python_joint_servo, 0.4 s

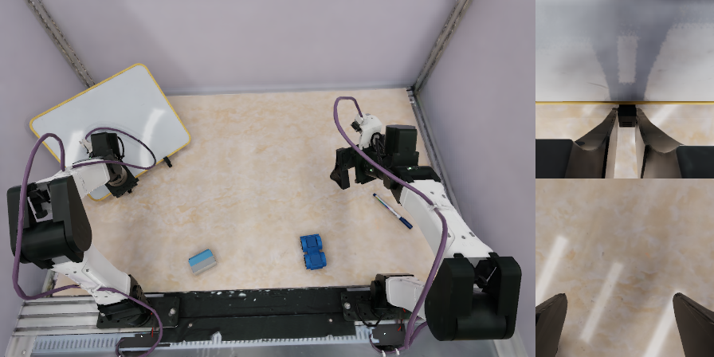R joints -1 70 47 -20 -24 -11, 326 -246 146, 67 41 -62, 41 -90 -15, 95. L joints 11 100 56 -19 -13 -24, 354 401 25, 39 31 -87, 62 -79 0, 13. Camera -115 -33 874, 50 0 -87, -3 -100 -2
right.servo_j([-0.014, 1.226, 0.814, -0.341, -0.412, -0.187])
right.gripper.move(0.095)
left.servo_j([0.194, 1.748, 0.980, -0.334, -0.226, -0.420])
left.gripper.move(0.013)

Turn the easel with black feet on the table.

left.servo_j([-0.043, 1.859, 1.147, -0.612, -0.439, -1.003])
left.gripper.move(0.000)
